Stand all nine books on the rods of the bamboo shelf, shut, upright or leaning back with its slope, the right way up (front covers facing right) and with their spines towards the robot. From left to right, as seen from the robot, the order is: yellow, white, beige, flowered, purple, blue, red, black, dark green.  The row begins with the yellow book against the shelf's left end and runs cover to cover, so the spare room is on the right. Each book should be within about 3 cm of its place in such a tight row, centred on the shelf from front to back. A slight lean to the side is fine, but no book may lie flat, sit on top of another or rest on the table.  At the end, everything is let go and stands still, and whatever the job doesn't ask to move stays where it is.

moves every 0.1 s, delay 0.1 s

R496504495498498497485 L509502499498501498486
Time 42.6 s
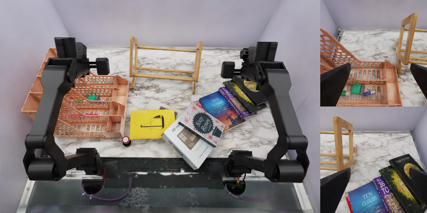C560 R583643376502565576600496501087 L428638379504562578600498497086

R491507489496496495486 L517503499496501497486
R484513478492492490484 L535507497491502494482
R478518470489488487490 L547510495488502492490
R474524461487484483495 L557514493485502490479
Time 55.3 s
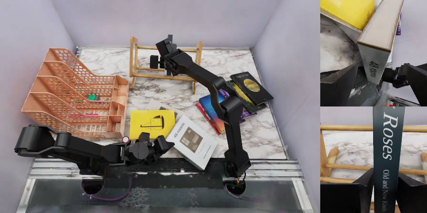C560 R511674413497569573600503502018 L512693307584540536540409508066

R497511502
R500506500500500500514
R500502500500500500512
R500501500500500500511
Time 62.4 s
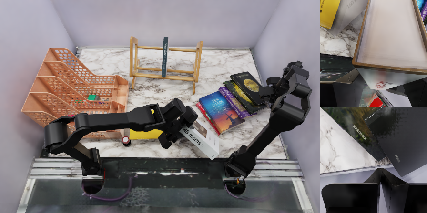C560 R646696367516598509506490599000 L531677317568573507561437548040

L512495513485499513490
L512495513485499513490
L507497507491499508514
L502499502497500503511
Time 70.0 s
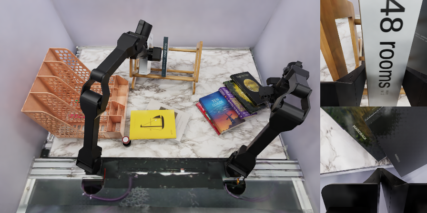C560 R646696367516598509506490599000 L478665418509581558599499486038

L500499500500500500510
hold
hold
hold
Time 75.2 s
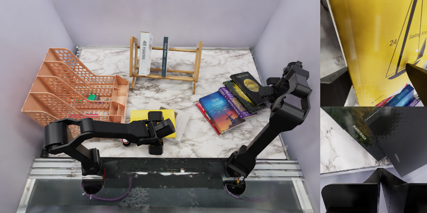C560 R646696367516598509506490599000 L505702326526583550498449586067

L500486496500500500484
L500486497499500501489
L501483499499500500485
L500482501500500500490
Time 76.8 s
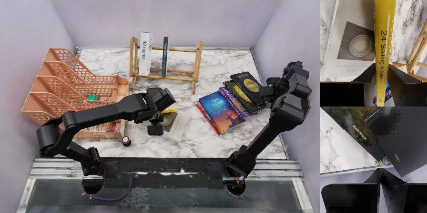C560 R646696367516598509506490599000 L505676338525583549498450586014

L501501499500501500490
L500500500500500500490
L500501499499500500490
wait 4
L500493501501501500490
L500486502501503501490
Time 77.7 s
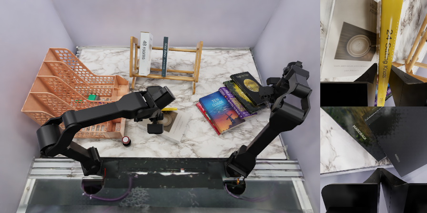C560 R646696367516598509506490599000 L504675339525583549498450586010

L499478511504510504490
L498474520508517506490
L492473526511523510490
L487475528513525513490
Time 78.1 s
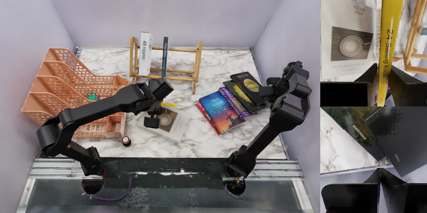C560 R646696367516598509506490599000 L503669343527583549512447584010

L481474527513525515490
L477474527513524516490
L473474525512523518490
L471473524512522519490
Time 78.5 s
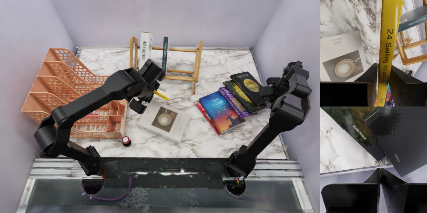C560 R646696367516598509506490599000 L493659356528580553554441560010

L474476519510519516490
L477480516508516514490
L487489508505509508490
L495494503502502502490
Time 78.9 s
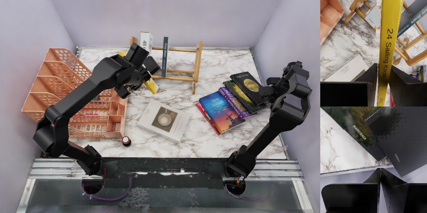C560 R646696367516598509506490599000 L482651364525579555578450537010

hold
L499498501
L500498502
L500498501
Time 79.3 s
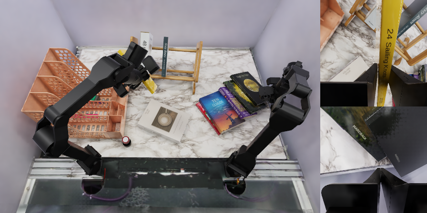C560 R646696367516598509506490599000 L481650365525579555579450536010

L499498501
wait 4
L496497503501503504490
L491494505502507507490
L482488511504512512490
L476485516505516516490
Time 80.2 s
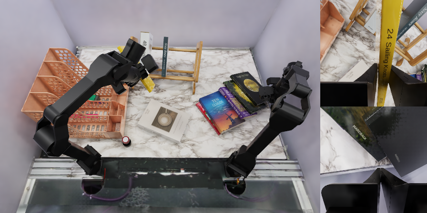C560 R646696367516598509506490599000 L478648367524579556584454530010

L471483523505519520490
L469483528504520523490
L475486534504520523490
L481488539504519521490
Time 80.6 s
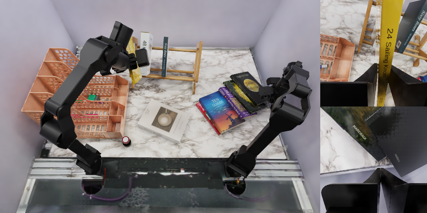C560 R646696367516598509506490599000 L466640379516581556598479503010

L494499542503512515490
L504509543503507510490
L508522539500502505490
L508529536498500503490
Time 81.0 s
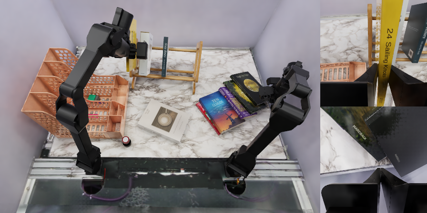C560 R646696367516598509506490599000 L465640396509581557599498487010

L505533532497500502490
L504535530496501501490
L502530522496501500490
L501524516497501499490
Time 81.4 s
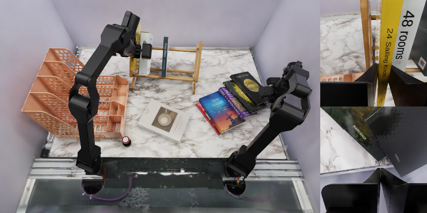C560 R646696367516598509506490599000 L467654409507584553599500487010

L500521513497500499490
L501521512497501499490
L500522512497501499490
L499521511497501499490
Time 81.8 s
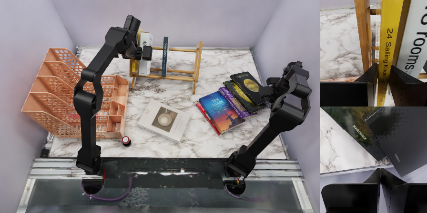C560 R646696367516598509506490599000 L467663414508587549599499486010

L500516506
L500512502
L501506501500500499514
L500502500500500499510
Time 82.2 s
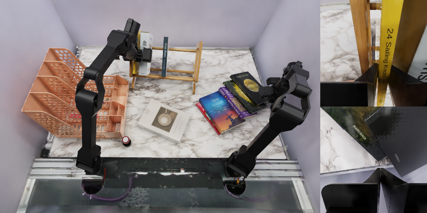C560 R646696367516598509506490599000 L467668416509587548599498486010

L501501500500500500509
L498502500
L499501499
L500502499
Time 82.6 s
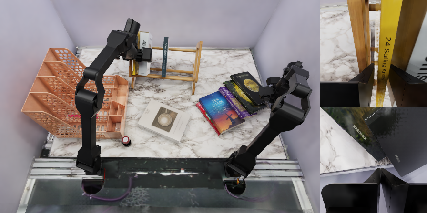C560 R646696367516598509506490599000 L467668417510587549599497485018

hold
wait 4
R500510500 L499496493
R501519500 L498491486
R499520502 L497483473499499499500
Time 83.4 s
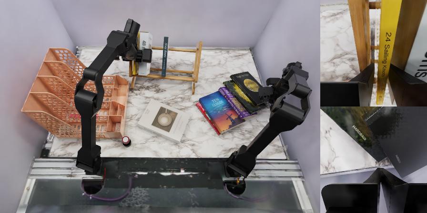C560 R646697367516598509506490599000 L467668416509587548599497485018

R499515505 L498477463
R496507509 L508492453497492495500
R493502513 L519507448496486492500
R490499518 L525519446494482489491
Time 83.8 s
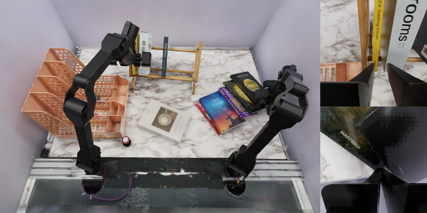C560 R645703369516598508506490599000 L468663399510588546599493492018

R487499522 L524521446495482489491
R486500523 L523521447495483488487
R486500523 L523522447496482488495
R488500523 L523522447496483487500
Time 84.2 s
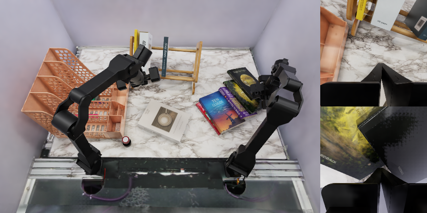C560 R641703378517598508506490599000 L478672375513590542596478517000

R486500523 L522523446496483487500
R486500524501500501500 L520523446496483486500
R486500523 L520523446496483486500
R486500523 L519523446496484484500
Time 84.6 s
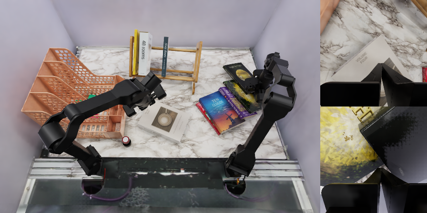C560 R636703387517598509506490599000 L487682352519589541584463541000

R486499523 L518523446496484484500
R495492513 L517524446495484483500
R503484503 L516524446494485483500
R497473506505510500500 L515524445494485481500
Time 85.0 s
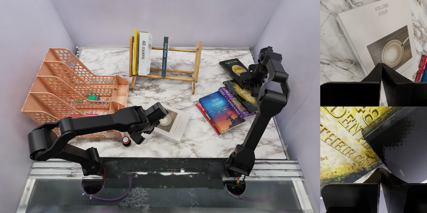C560 R633702394516598509507490599000 L495692328530586540563450560000

R486464513511520500500 L514523444493485480500
R466469526518531500521 L509518456494488484500
R454478532521536501521 L506513467495492487500
R448490537523537502537 L503506485498496493500
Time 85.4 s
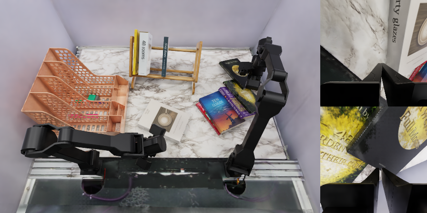C560 R627691398520596517529477593003 L500701309542582539539445574000

R447495538525537502518 L501502495
R460501532521530502531
R469505526517523501518
R486504514509512501510
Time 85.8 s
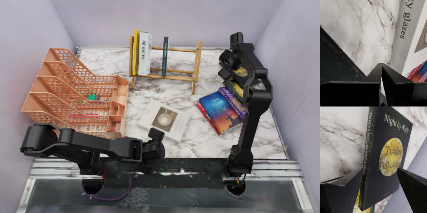C560 R605690413534588534568452556052 L501702305545580540534444576000

R496501504503505500500
hold
hold
hold
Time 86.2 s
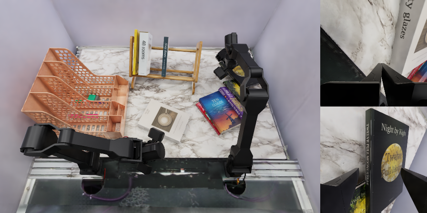C560 R602691417538585536573449545062 L501702305545580540534444576000

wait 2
R506509502500501500500
R511517505500502499500
R512522506
R510522507500502499500
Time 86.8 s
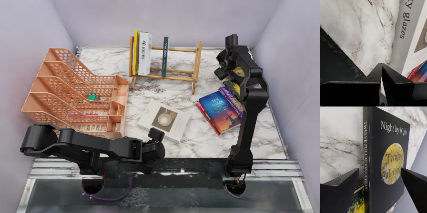C560 R604695418539585536573448544062 L501702305545580540533444576000

R509520508
R509519508
R505515504499500500485
R499510501500499500485
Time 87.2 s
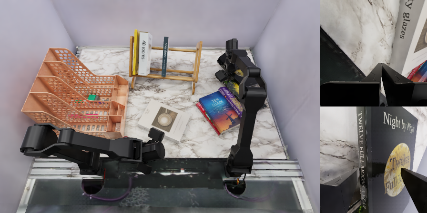C560 R608703420540585535574448542057 L501702305545580540533444576000

R498502500500499500493
R499497499
R500492500500500500492
R501489500500500500493
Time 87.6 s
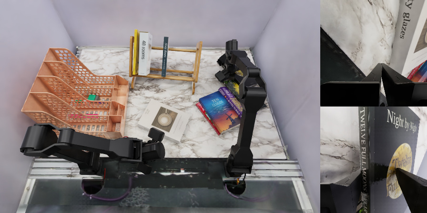C560 R608704420540584535573447543045 L501702305545580540533444576000

R503485502500500499489
R503485502500500499493
R504484503501500499491
R506484503501500499494
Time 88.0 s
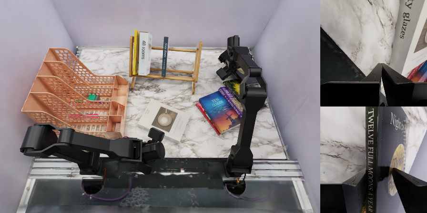C560 R609698421541584535573446543033 L501702305545580540533444576000

R508483504501500498491
R510483504501500498493
R512482505501500497492
R513484506501500497495
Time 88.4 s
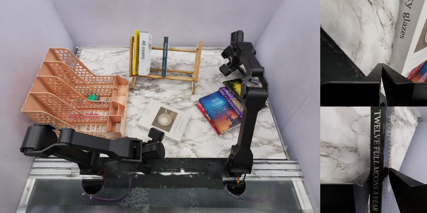C560 R612691423543582537572444542023 L501702305545580540533444576000

R514485506501500497493
R514486506501500497495
R508492504501500498482
R503498502500500499484
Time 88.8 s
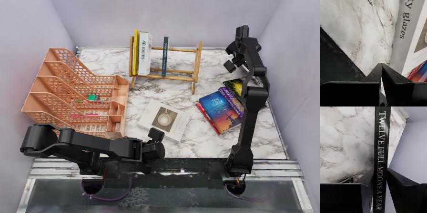C560 R617686425545581538570441541016 L501702305545580540533444576000

R501500500500500500487
R500500500500500500488
R500502500500500500488
R499500500
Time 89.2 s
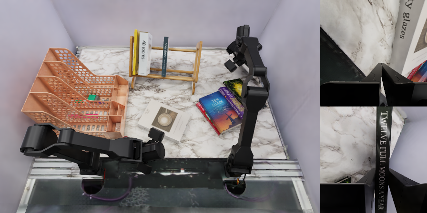C560 R618685426546580538569440541013 L501702305545580540533444576000

hold
hold
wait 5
R499494499
R498487499
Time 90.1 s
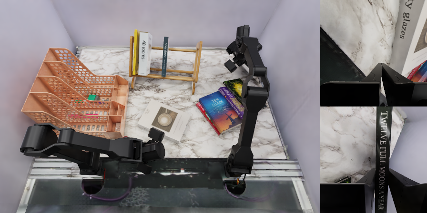C560 R618685426546580538569440541013 L501702305545580540533444576000

R488476495503502503490
R479469490506503505490
R470463485509505508490
R465462482510505509490
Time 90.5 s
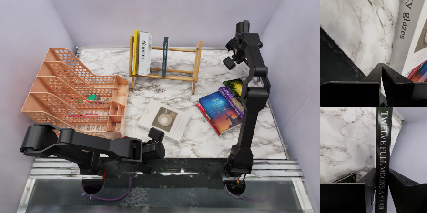C560 R612677423543581540573443537013 L501702305545580540533444576000

R464463479510505509490
R463464478511505509490
R464465478511505510490
R464464477511505510490
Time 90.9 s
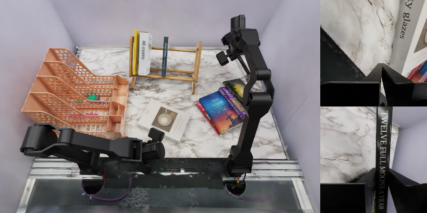C560 R597663415537580548582448524013 L501702305545580540533444576000

R463465477511505511490
R464465477512505511490
R463466477512504511490
R463466476512504512490
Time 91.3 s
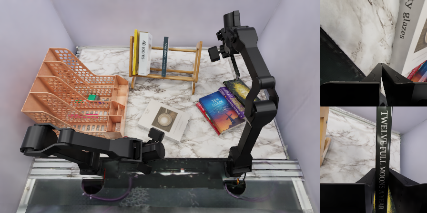C560 R581650406530576558590457510013 L501702305545580540533444576000

R463466475512504513490
R463467475512504514490
R461470477512502515490
R458472478512501515490
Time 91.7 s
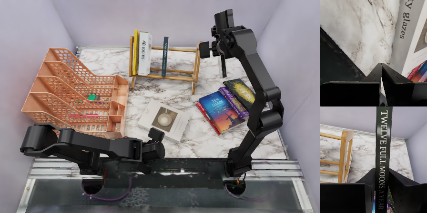C560 R566637397520570568596473499013 L501702305545580540533444576000

R463479484510500513490
R470484489507500511490
R485492495504500507490
R495496499502500503490
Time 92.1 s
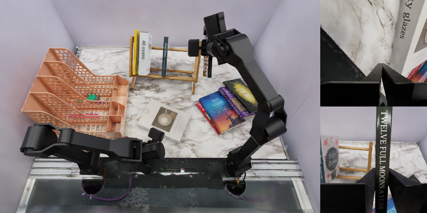C560 R551631392510564576599489497012 L501702305545580540533444576000

R501497500
R501497500
R500497500
R500497500
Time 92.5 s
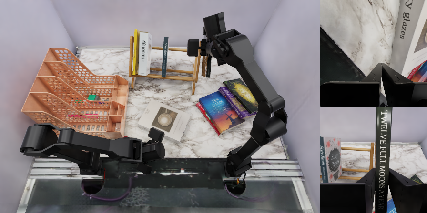C560 R551630392509564576599490496012 L501702305545580540533444576000

R500497500
hold
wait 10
R493501501501500502490
R487502502501500504490
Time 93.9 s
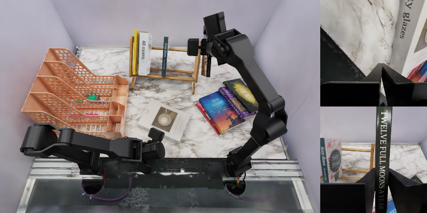C560 R551630392509563577600491496012 L501702305545580540533444576000

R476508507501498507490
R470513512501498510490
R472524520501499508490
R477530526500500505490
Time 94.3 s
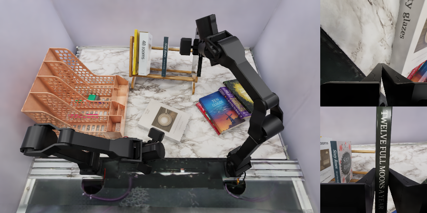C560 R542633396501562578600501498012 L501702305545580540533444576000

R485535529500501501490
R490536530
R493536529500501498490
R495537530500501497490
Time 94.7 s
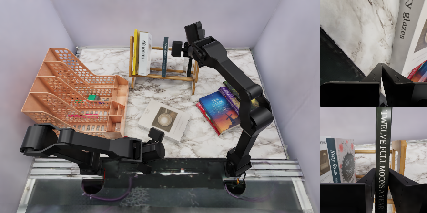C560 R536647407501562578600503497012 L501702305545580540533444575000

R496530523500501497490
R498523517
R500515509
R499510503
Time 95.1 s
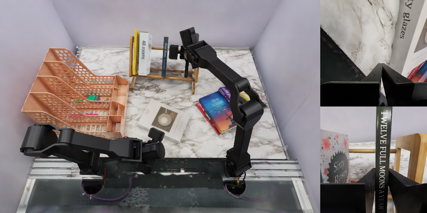C560 R535659415504562578600499496012 L501702305545580540533444575000

R499507500500500499514
R500502500500500499510
R500501500500500500509
R500502499499500500495
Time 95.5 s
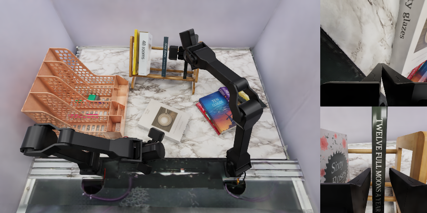C560 R535660416504561579600499495023 L501702305545580540533444575000

R501503499
R500503500
R500503500
hold
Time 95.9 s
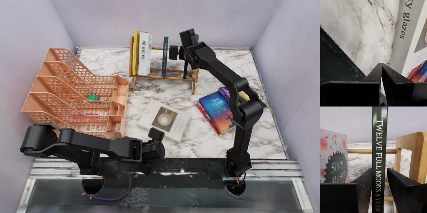C560 R535660416504562579600499495021 L501702305545580540533444575000

hold
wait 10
R500495493
R499490484
R504483471499501500500
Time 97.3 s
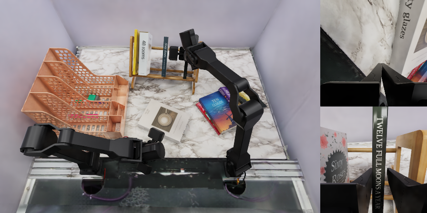C560 R535659414504562578600499496021 L501702305545580540533444575000

R510480461498502500500
R533496465493505501500
R552514475489508501500
R563525480488511500490
